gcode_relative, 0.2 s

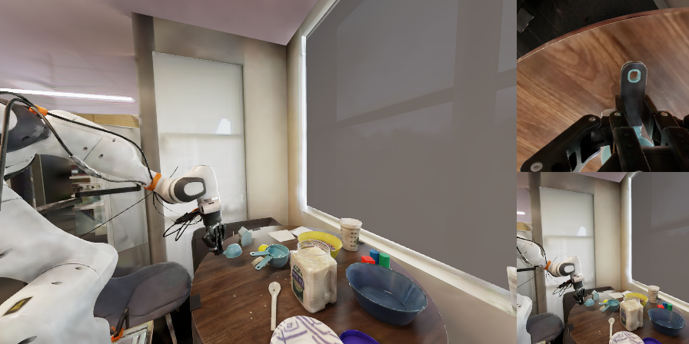R 343 191 44, 11 -12 -99, 71 70 0, 21. Camera 215 -456 400, 44 90 -6, 90 -44 -2

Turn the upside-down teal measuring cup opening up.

G91 G1 X4.6 Y10.3 Z-1.2 A-0.1 B-0.2 C-3.5 S0.5
